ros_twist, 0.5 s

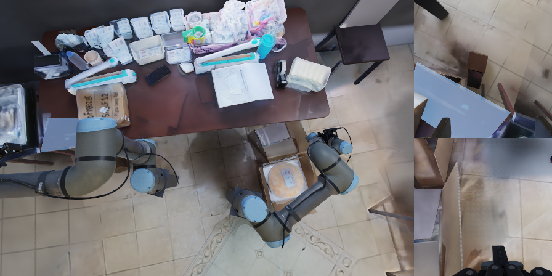R 615 -779 -296, 49 15 -86, 47 -88 11, 0. L -29 819 339, 0 -1 -100, -77 64 0, 87. Camera 81 -27 1258, 19 5 -98, 24 -97 0

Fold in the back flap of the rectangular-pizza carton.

right_twist: {linear: {x: -0.007, y: 0.009, z: -0.054}, angular: {x: 0.00, y: 0.00, z: 0.00}}
right_gripper: {position: 0.000}
left_twist: {linear: {x: 0.000, y: 0.000, z: 0.000}, angular: {x: 0.00, y: 0.00, z: 0.00}}
left_gripper: {position: 0.088}
